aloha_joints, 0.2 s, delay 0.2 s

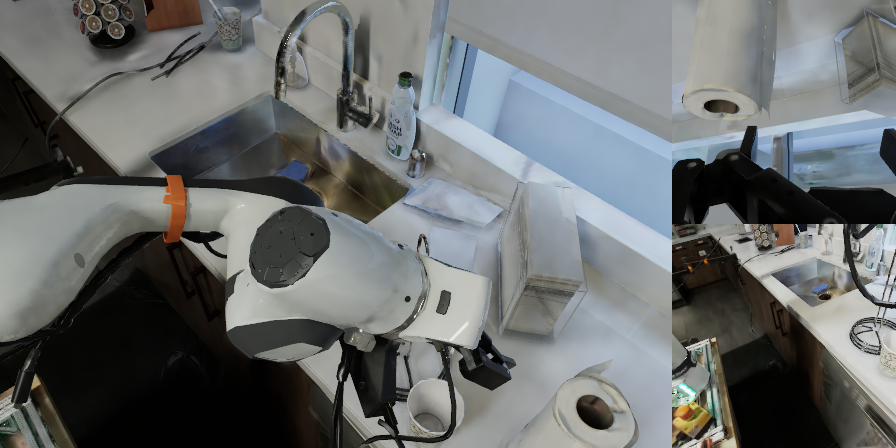R joints -4 0 -28 -112 12 154 -17, 610 -375 357, 62 -29 -73, 42 91 0, 88. Camera 259 -501 932, 42 50 -76, 76 -65 0
[-0.076, -0.007, -0.486, -1.957, 0.210, 2.696, -0.302, 1.00]

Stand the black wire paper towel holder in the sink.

[-0.048, -0.107, -0.416, -1.970, -0.049, 2.582, 0.009, 1.00]
